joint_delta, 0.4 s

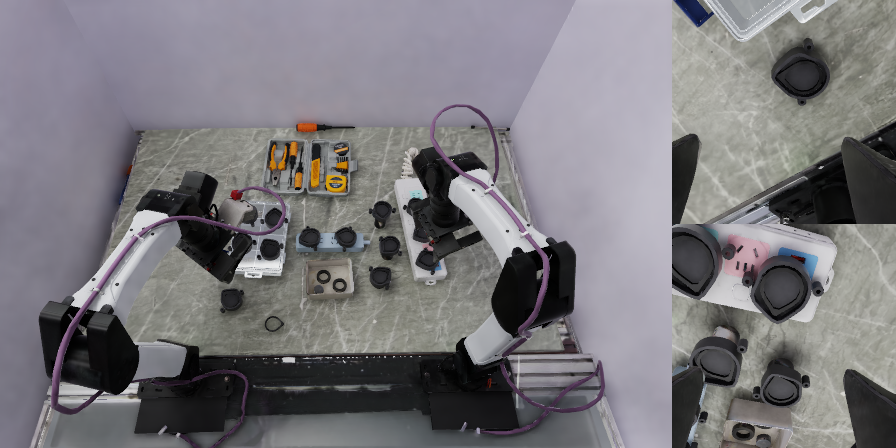R joints 17 91 79 -78 15 88, 268 -235 140, 7 -24 -97, -95 -31 2, 88. L joints -13 75 63 -66 8 24, 214 244 134, 16 -18 -97, -62 -79 4, 88. Camera -185 -1 953, 52 -2 -85, -2 -100 1

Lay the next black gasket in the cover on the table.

R500500500500500500501 L500506520494477503501
